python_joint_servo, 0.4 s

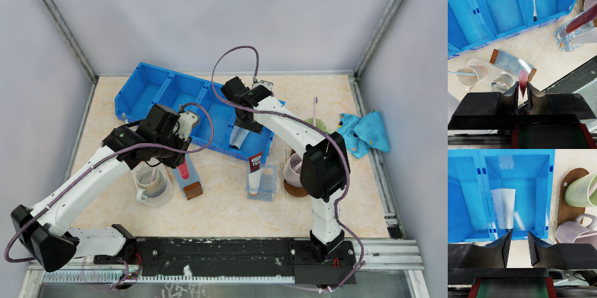R joints 36 113 103 -61 29 54, 386 -97 148, 50 -22 -84, -39 -92 0, 40. L joints -38 72 72 -56 -1 -1, 235 125 211, 45 -34 -83, -60 -80 0, 18. Camera -159 -26 964, 49 2 -87, 0 -100 -3
right.servo_j([0.630, 1.971, 1.792, -1.057, 0.505, 0.944])
right.gripper.move(0.040)
left.servo_j([-0.655, 1.260, 1.262, -0.972, -0.014, -0.020])
left.gripper.move(0.018)

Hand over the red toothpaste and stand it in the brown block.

right.servo_j([0.624, 1.989, 1.802, -1.074, 0.494, 0.957])
right.gripper.move(0.039)
left.gripper.move(0.000)
